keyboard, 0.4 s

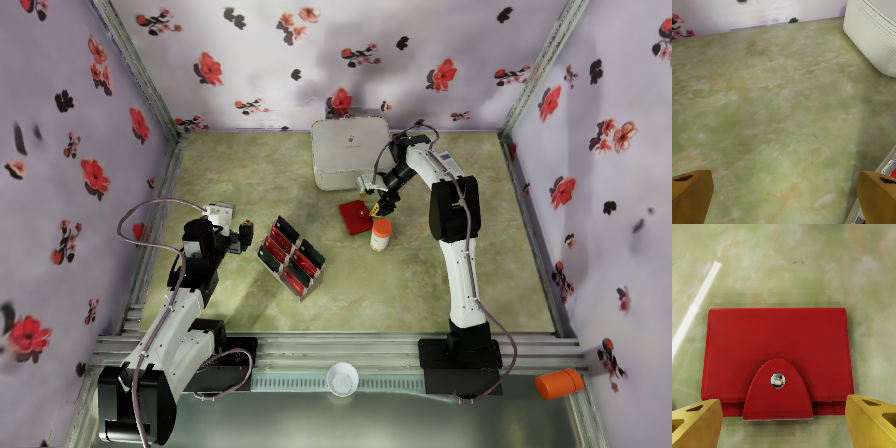R 96 921 603, -60 77 -21, -36 -3 93, 62. L -270 820 482, 11 44 89, 99 6 -16, 72. Camera 977, 0 87 50, 100 0 0

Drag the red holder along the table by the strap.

R> f5 L> x1
